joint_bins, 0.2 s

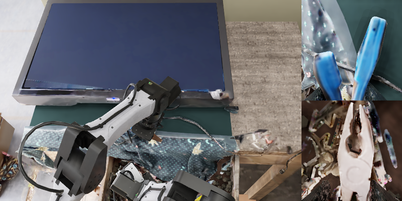R joints 63 147 82 -7 21 16, 268 80 -142, 46 8 -88, 62 -74 25, 46. L joints -36 142 123 -74 -11 -100, 397 69 23, 5 19 -98, 90 -43 -4, 41. Camera 11 -10 873, 51 6 -86, 4 -100 -5

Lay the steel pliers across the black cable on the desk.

128 127 127 129 128 127 128 128 129 130 127 128 128 154
